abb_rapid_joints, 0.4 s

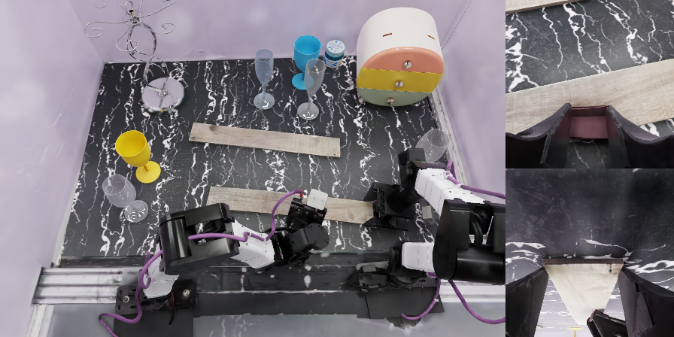R joints -11 73 30 -47 -10 91, 172 -275 12, 3 15 -99, -98 20 0, 69. L joints -82 115 50 35 -53 -22, 192 -104 35, 87 -38 -31, -42 -91 -4, 36. Camera -174 47 962, 47 -1 -88, -8 -100 -3
T_ROB_R: MoveAbsJ [-11.1,72.7,29.6,-46.9,-9.8,90.8], vmax, fine, tool0;
T_ROB_R: g_MoveTo 68.7;
T_ROB_L: MoveAbsJ [-81.5,115.1,49.9,34.9,-53.3,-22.3], vmax, fine, tool0;
T_ROB_L: g_MoveTo 35.7;

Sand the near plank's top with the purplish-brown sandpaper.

T_ROB_R: MoveAbsJ [-10.7,73.8,27.9,-44.2,-8.8,92.2], vmax, fine, tool0;
T_ROB_R: g_MoveTo 50.0;
T_ROB_L: MoveAbsJ [-77.8,109.8,41.7,31.1,-57.8,-23.7], vmax, fine, tool0;
T_ROB_L: g_MoveTo 0.0;
